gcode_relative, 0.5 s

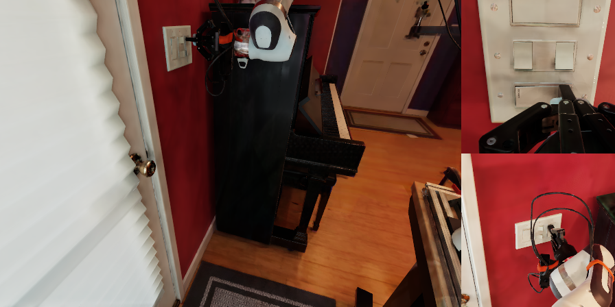R 896 -129 408, 98 20 2, -2 0 100, 0. Camera 359 548 473, 41 -75 -52, -87 -49 3

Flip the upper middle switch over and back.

G91 G1 X-13.2 Y-1.7 Z0.7
